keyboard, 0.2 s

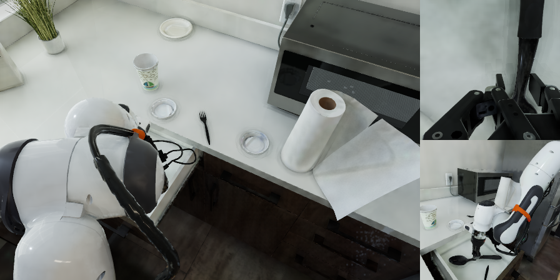R -244 915 544, 0 99 13, -89 6 -45, 36. Camera 799, 0 81 58, 100 0 0

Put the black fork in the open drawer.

> s1 x1
